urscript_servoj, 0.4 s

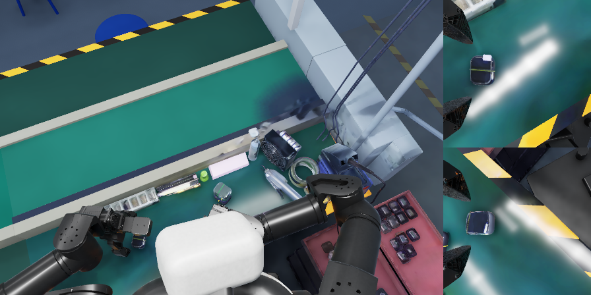R joints -67 -30 109 -129 46 41 88, 273 -37 60, 15 -7 -99, 41 91 0, 67. L joints 8 68 -24 -139 -25 43 -74, 258 253 58, -3 -17 -99, -98 18 0, 78. Camera 25 -20 1227, 42 -2 -91, -5 -100 0
servoj([-1.1650, -0.5179, 1.9018, -2.2495, 0.8009, 0.7201, 1.5371]) # right
rq_move(69) # right
servoj([0.1421, 1.1799, -0.4237, -2.4235, -0.4449, 0.7438, -1.2941]) # left
rq_move(39) # left

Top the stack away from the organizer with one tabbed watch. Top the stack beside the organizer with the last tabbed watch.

servoj([-1.1490, -0.5146, 1.9151, -2.2093, 0.7984, 0.7024, 1.4960]) # right
rq_move(73) # right
servoj([0.1198, 1.1414, -0.4754, -2.3804, -0.4798, 0.7328, -1.2813]) # left
